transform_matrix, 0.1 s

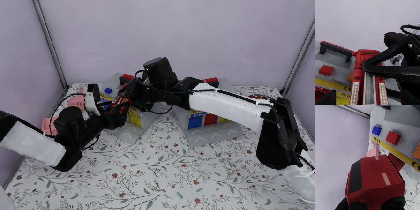R 405 163 210, 44 78 -44, 8 -52 -85, 46. L 377 187 199, 85 -53 4, -51 -78 36, 81. Camera -173 39 657, 77 2 -64, 2 -100 -1
right matrix: 0.895 0.081 0.438 0.405 -0.336 -0.525 0.782 0.163 0.293 -0.848 -0.442 0.210; gripper: 0.046
left matrix: 0.162 -0.507 0.846 0.377 0.327 -0.781 -0.531 0.187 0.931 0.363 0.039 0.199; gripper: 0.081

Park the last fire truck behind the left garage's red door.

right gripper: 0.001
left matrix: 0.166 -0.505 0.847 0.378 0.326 -0.783 -0.530 0.187 0.931 0.364 0.035 0.197
